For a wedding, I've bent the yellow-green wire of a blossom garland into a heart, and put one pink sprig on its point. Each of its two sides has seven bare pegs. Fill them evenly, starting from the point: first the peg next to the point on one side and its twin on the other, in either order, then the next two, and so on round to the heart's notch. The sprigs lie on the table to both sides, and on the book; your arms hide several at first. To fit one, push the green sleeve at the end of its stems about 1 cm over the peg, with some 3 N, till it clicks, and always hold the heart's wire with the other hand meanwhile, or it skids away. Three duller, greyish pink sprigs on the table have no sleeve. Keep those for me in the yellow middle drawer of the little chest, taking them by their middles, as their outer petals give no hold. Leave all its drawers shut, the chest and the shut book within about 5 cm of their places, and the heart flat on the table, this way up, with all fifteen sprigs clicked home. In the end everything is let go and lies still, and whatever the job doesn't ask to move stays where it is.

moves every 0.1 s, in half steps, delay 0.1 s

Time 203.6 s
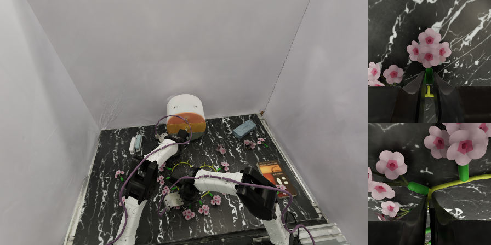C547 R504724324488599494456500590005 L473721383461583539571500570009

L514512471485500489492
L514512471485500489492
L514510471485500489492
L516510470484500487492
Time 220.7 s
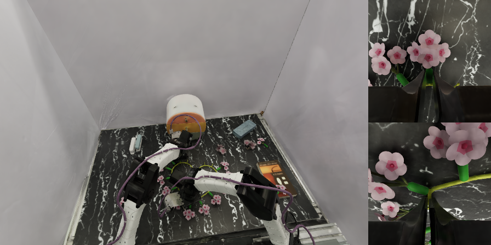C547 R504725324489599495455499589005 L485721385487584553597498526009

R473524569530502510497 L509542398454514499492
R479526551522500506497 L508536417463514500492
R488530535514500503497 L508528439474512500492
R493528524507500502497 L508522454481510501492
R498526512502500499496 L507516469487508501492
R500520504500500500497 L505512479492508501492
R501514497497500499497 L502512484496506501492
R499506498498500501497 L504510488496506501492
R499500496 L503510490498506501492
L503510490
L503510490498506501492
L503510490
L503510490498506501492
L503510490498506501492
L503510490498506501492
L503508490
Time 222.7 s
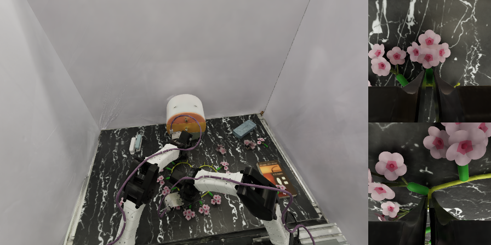C547 R504725324489599495455499589005 L485721385488583554597498524009

L501508491
L501508491
L501508491
L501508491
L502508493
L500508494
L500506494
L500506494
L500506494
L500506494
L500506494
L500506494
L500506494
L500506494
L500506494
L500506494
L500504496
L501504497
L501504497
L501504497
L501504497
L501504497
L501504497
L501504497
L501504497
L501504497
R500496500498500501519 L500504496498500501514
R500492500498500501519 L502504495498500501514
R500484500498500501516 L502502493498500501512
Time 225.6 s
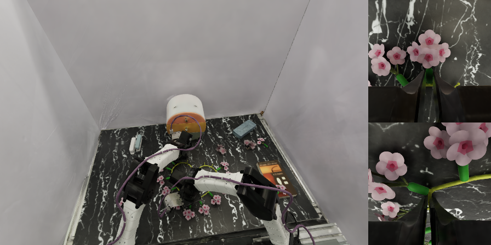C547 R504725323488599494455500589013 L486722383489584553597499523015

R501478508 L500486511504498500500
R499462513508500503500 L498466516510496498500
R494448517513500506500 L500450517514496497500
R493418524519506514507 L497418519517502495500
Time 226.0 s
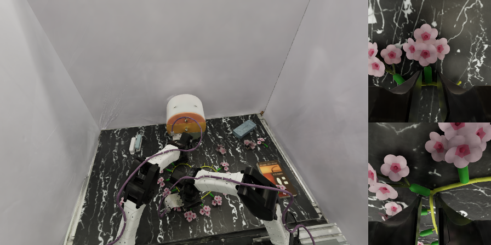C547 R504724321488599490455504589022 L486724381489586550598500522022

R492396529523510519507 L494388517520506496500
R532396526518542508505 L472374500510532509500
R576406524511572496500 L451364489504556522500
R631438526503608481500 L446372461495586536500
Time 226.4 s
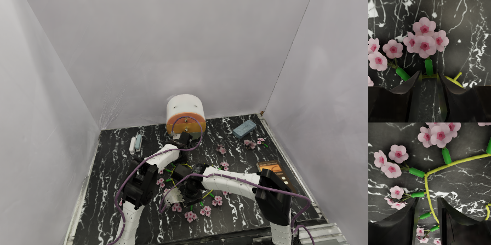C547 R503710322477597496462495592028 L486720378492588547599502514022

R672466526500630472500 L447388437488608546500
R697490525501644470500 L462414410482624548500
R701498524505650470500 L479430394480634547500
R695498526512652476500 L501440383481642540500
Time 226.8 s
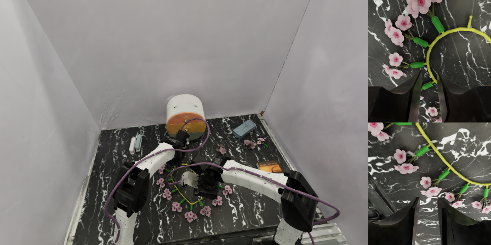C547 R526703324484599503519500598028 L480711364496593535592517464022

R692498527517652478500 L517442381485648532500
R690498530525652481500 L526448391487650522500
R690500528528650483500 L530454402491650514500
R690500528531648486500 L540474422494648507500
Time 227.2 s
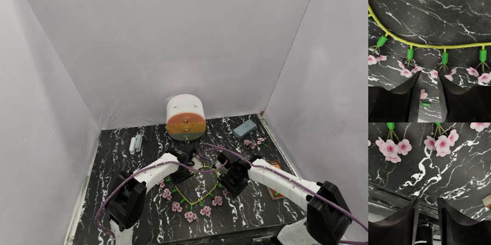C547 R554702326495599512580496559028 L482709341500599516542515410022

R689500531534646489500 L551492433494646500500
R687500531539640491500 L560506457494636491500
R684502535542636492500 L566514476497626486500
R665506536543622494500 L565512496501606480500
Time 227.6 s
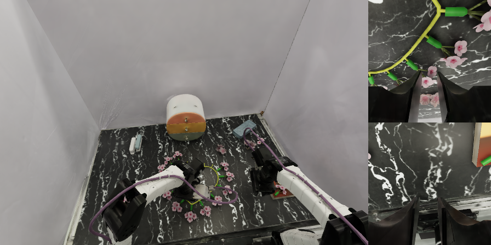C547 R581702326508597522599495488028 L488713326504600500475501403022

R648508538541608495500 L563516507505590479500
R615518536536588492500 L556514516507566480500
R591522535533572491500 L547510522508548482500
R563522533527552492500 L536498526511530485500
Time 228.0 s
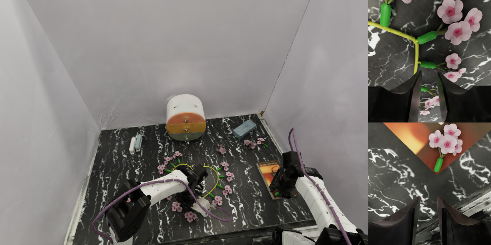C547 R600704328518594529578504438028 L494718322507599491438497421022

R547518531522540489500 L529490529512518487500
R539508528516528487500 L523486530513510489500
R535502523512520487500 L520486529513506489500
R533498519507514484500 L520484529513504489500
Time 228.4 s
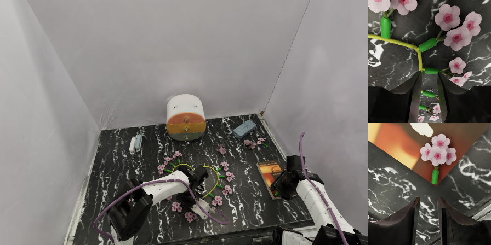C547 R603708329521592533568511427028 L496719322508599490432498427022

R534496515505512485500 L520484529513504489500
R533498513505512485500 L517484526512502491500
R533498513502510484500 L512486519508500493500
R532498509502510484500 L506486515507498495500
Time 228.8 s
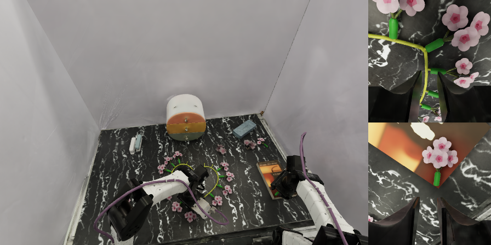C547 R603707331522591535566512426028 L498719323511599492430502428022

R527502504499508487500 L504486511505498496500
R520502501498506490500 L504486509
R512504497498504494500 L503488507
R505504496 L502488506
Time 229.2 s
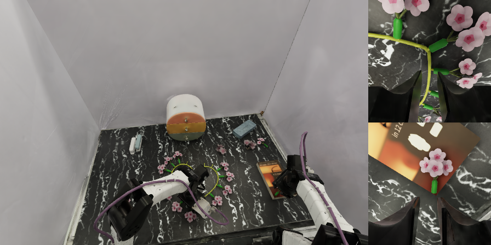C547 R607707332528589535564510424028 L498719324512599493430503429022

R501502497 L502488506
R499502496 L500490504
R497502497 L500494504
R497502497
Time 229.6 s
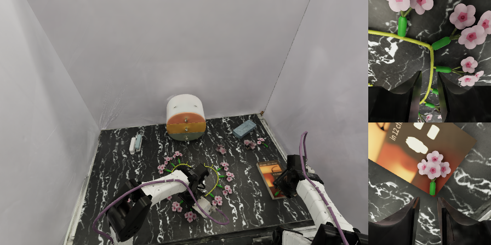C547 R607707332530589535564509423028 L499717325513599494430505429022

R497502497
R497502497 L497502499
L497502499
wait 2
R497502499499504503500 L504502490500498500500
R497502497499508503500 L511504478500494500500
R497514497493508503500 L509514479499494503500
R497528499486506503500 L506524483497494503500
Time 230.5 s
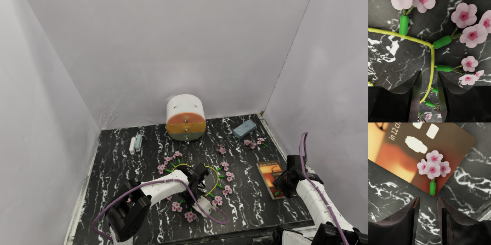C547 R607707332530589534563509423028 L499717325514599495431506428022

R499540498480504504500 L503534486496496506500
R502544499480502504500 L498546490493496509500
R502536506486502501500 L497552488491498510500
R504526511491500499500 L497558486491498510500
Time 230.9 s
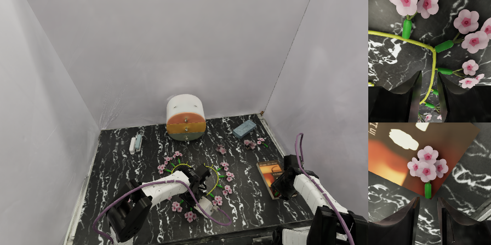C547 R606715330526594522560502420028 L500718324514599495432505427022

R506514515 L497548488493498509500
R506504515 L498538490494498507500
R506496515 L497532488494498507500
R506496515 L497530486494498507500
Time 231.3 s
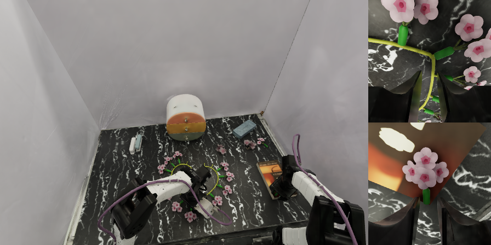C547 R606718329525595518560499420028 L500721324512599493432503427022

R506496515 L497528488496498506500
R505496513 L497526488496500506500
R504496509 L497528488496500506500
R503496507 L495524487496500506500
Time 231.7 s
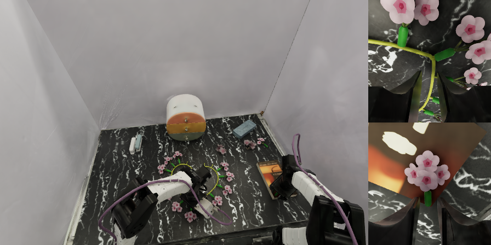C547 R607718330526595519560500420028 L500722324511599493432502426022

R500496506500500500472 L496518489497500503478
R500496504500500500472 L494510491497500503478
R498496505500500500483 L496504495498500501488
R495498504501500502492 L497502497
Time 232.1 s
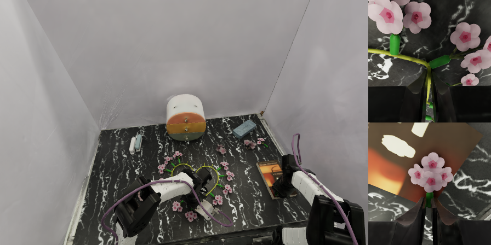C547 R608718331528594519560499420009 L500724323510599492432501426005

R497498503501500502492 L497504497
R497498503501500502492 L497502497
R497498503 L497502497
R497498503 L497502497
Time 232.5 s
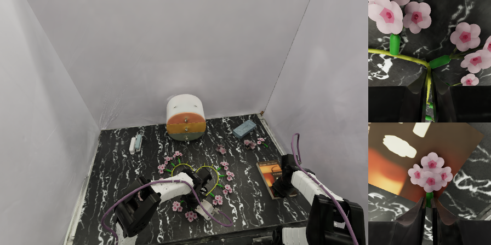C547 R608718331528594519560499420009 L500724323510599492432501426005

R498498501 L497504497
L497502497
L497502497
L497502497
L497502497
L497502497
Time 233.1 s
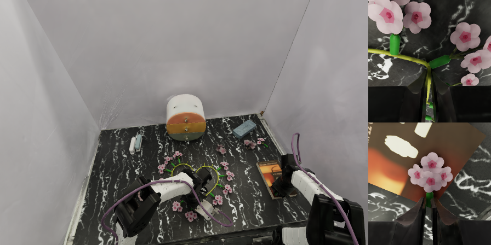C547 R607718331527594519560499420009 L500724323510599492432501426005

L497502497
L497502497
L497502497
L497502497
L497502497
R501484504508500499492 L497502497
R503468507516498496492 L497502497
R498434518531498492492 L497502497
R494406524542498487492 L497502497
R466414529532492489492 L497502497
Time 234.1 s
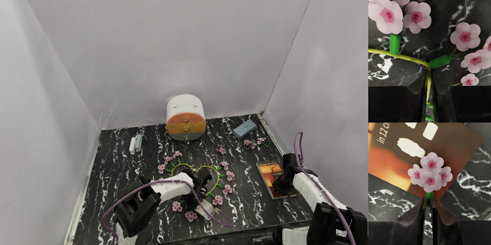C547 R607712334529591529560507420009 L500724323510599492432501426005

R437432531520490490492 L497502497
R402464552504486490492 L497502497
R385486563499488487492 L497502497
R378500578498490484492 L497502497
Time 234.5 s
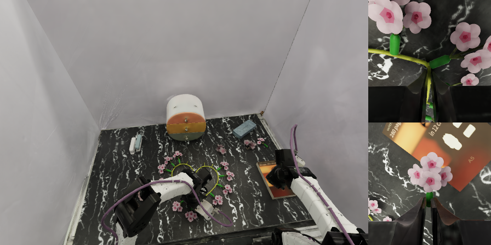C547 R594700341527585545570515430009 L500724323510599492432501426005

R380504588502494482492 L497502497
R385502595505496481492 L497502497
R385498600509496479492 L497502497
R385498600509494479492 L497502497
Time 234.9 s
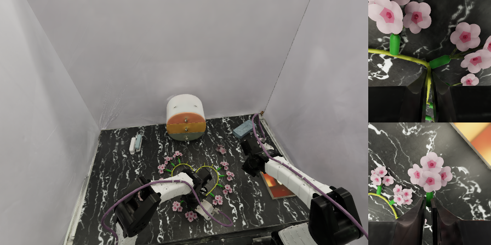C547 R571701355525585547580509440009 L500724323510599492432501426005

R384500598509494479492 L497502497
R391504593508492477492 L497502497
R398508586506492476492 L497502497
R421520568506492476492 L497502497
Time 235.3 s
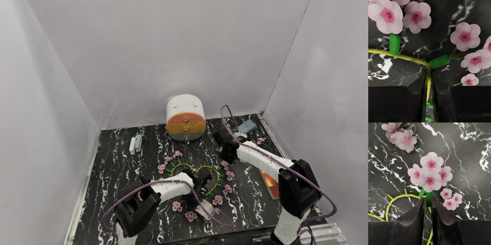C547 R548700372525581552585507448009 L500724323510599492432501426005

R440530554504492477492 L497502497
R475554529502494478492 L497502497
R496568517502494478492 L497502497
R510574509503496481492 L497502497
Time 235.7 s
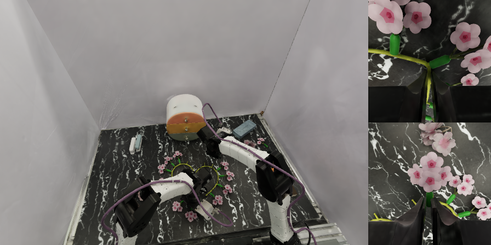C547 R536705380527579555588502453009 L500724323510599492432501426005

R512576508505498485492 L497502497
R510570504504498488492 L497502497
R508560503503500490492 L497502497
R508548499503500492492 L497502497
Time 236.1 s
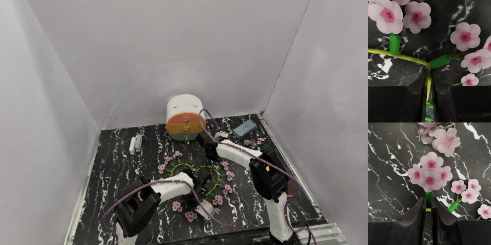C547 R536713381528579555589500454009 L500724323510599492432501426005

R507540497502500493492 L497502497
R509538494502500493492 L497502497
R506536493499500492492 L497502497
R508534493499500492492 L497502497
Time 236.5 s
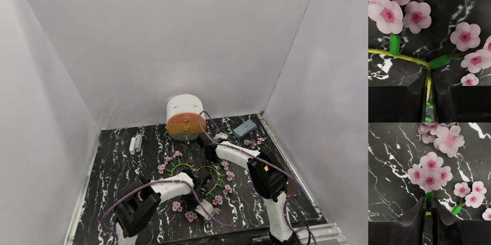C547 R536715381528579555589501454009 L500724323510599492432501426005

R510532492499500492492 L497502497
R510530492499500492492 L497502497
R510528492499500492492 L497502497
R510528492499500492492 L497502497
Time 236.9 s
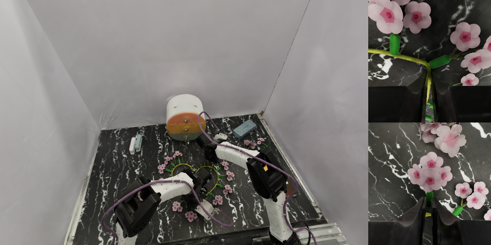C547 R536716381528579555589501454009 L500724323510599492432501426005

R510526492499500492492 L497502497
R510524492499500492492 L497502497
R507514497500500494492 L497502497
R505504502 L497502497
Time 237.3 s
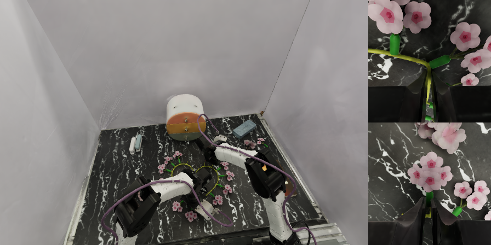C547 R536720380529579554589498455009 L500724323510599492432501426005

R504496505 L497502497
R503496503 L497502497
L497502497
L497502497
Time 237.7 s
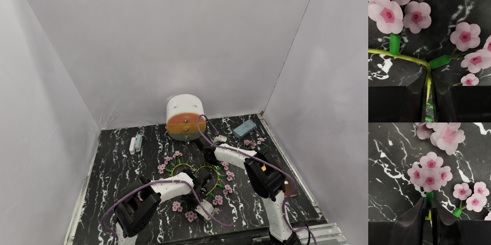C547 R537720380530578555589498454009 L500724323510599492432501426005

L497502497
R498504490495502504492 L497502497
R494510481490502508492 L497502497
R492512475487502510492 L497502497
R492514473485502510492 L497502497
R490514470483502511492 L497502497
R488514470484504513492 L497502497
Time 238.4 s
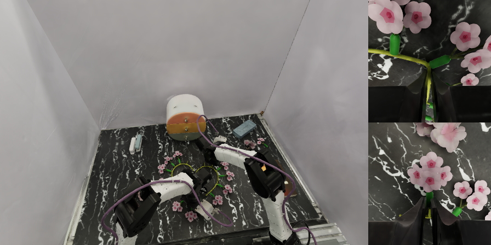C547 R536721379529579553589498455009 L500724323510599492432501426005

R487514468482504514492 L497502497
R487514467482504514492 L497502497
R479516452475500514492 L504522511504500499497
R472520434468496517492 L511542523507502497497
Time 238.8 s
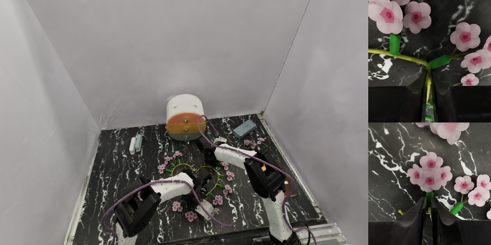C547 R536722377527582551589499455009 L500724323510599492432501426005

R465524411456492520492 L533538549520502490497
R458530388444488522492 L552532576533502480497
R455532382442488523492 L557530583536502477497
R454534374440488522492 L563528589537502474497
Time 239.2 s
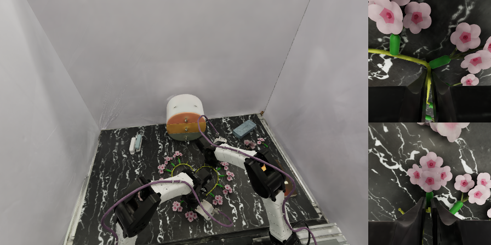C547 R535722377526583550589499455009 L500724323510599493432501426005

R457534375442488521492 L564526586535504475496
R460530383445488520492 L564526586535504475496
R463526403455490518492 L550532566525504481496
R470522424463492515492 L536536546515504488496
R476518441471494514492 L525538531508502493496
R480512456478496511492 L513540516501502497496
R483508468484498509492 L506538509498502501496
R487504479490498506492 L500534500494502502496
R492502486493500505492 L498526494493502503496
R496502491497500503492 L494518491493500503496
R497502493 L497510493493500503496
R499502496499500503492 L498500494494500500496
R499502496 L498500494
R499502496 L501502497
R498502494 L501502497
R499502496 L501502497
R499502496 L501502497
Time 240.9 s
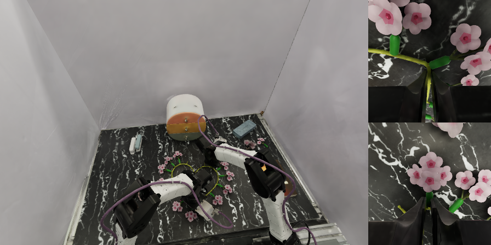C547 R535722376525584548589499455009 L500725323510599494432502426005

R498502494 L500502496
R499502496 L500502496
R499502496 L500502496
R498502494 L500502496
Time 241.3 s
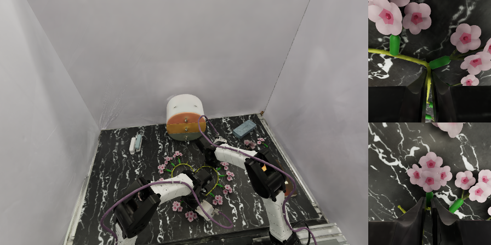C547 R535722376525584548589500455009 L500725323510599494432502426005

R499502496 L500502496
R499502496 L500502496
R499502496 L500502496
R499502496 L500502496
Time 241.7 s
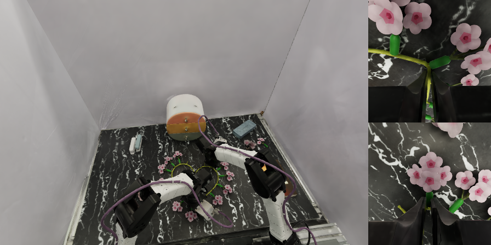C547 R535722376525584549589500455009 L500725323510599493433501426005

R499502496 L501502497
R499502496 L501502497
R499502496
R499502496
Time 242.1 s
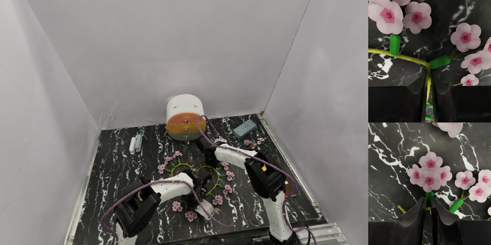C547 R535722376525584549589500455009 L500724323510599492433501426005

hold
R499502496497502499514
R499500496497502499514
R498498494498502501513
R502494499
R500476506506502500500
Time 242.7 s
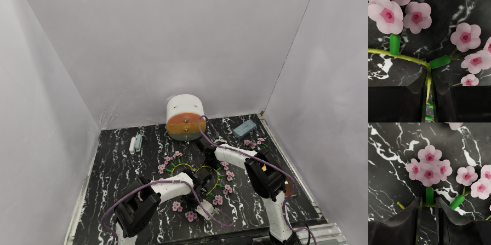C547 R534723374523586546589500455022 L500724323510599492433501426005

R499458509511500500500
R501424514517498504507
R506390521521496509507
R542374531517484506505
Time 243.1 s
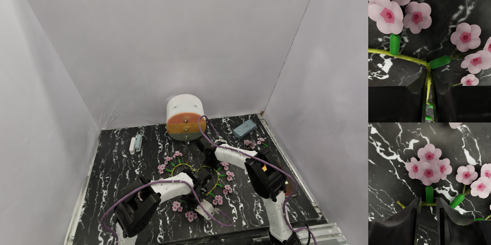C547 R534721374522586546589501455026 L500724323510599492433501426005

R579372542512472502500
R630404556502460495500
R664436566496452489500
R671464568492442486500
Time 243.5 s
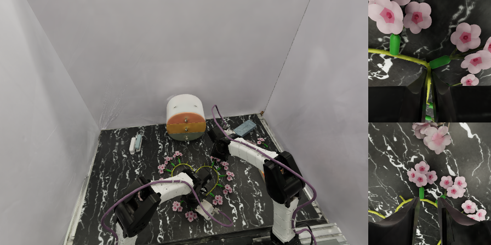C547 R545707379513586549593507463028 L500724323510599492433501426005

R662472571492434486500
R651470576497428488500
R647466588503424490500
R648472592504424490500
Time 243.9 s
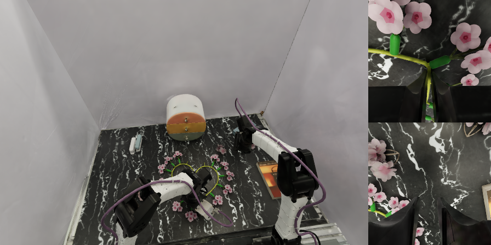C547 R573706387505590544599502484028 L500724323510599492433501426005

R655482587502424488500
R654488579500424489500
R652488575500424489500
R632506562503426490500
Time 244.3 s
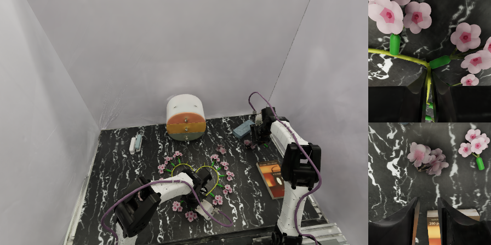C547 R599705400494590543599501512028 L500724323510599492433501426005

R612526548503428490500
R569548527502436493500
R538556519502442495500
R513542512505456496500
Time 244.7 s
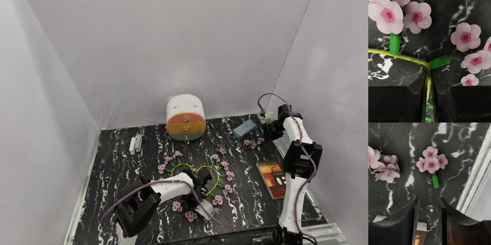C547 R616712407484591539592500538028 L500724323510599492433501426005

R507520517509468496500
R504496522511478496500
R504490522511486496500
R506490521511490496500
